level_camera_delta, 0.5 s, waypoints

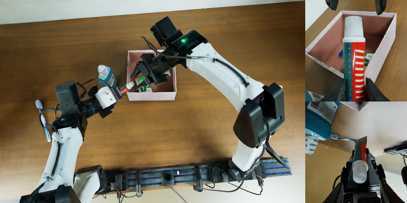R -66 653 302, -74 64 -21, 45 24 -86, 37. L -126 709 284, 68 45 59, 51 29 -81, 20. Camera 865, -1 94 33, 100 1 0

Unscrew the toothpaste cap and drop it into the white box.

R489513502497502496499 L500500500499499501493
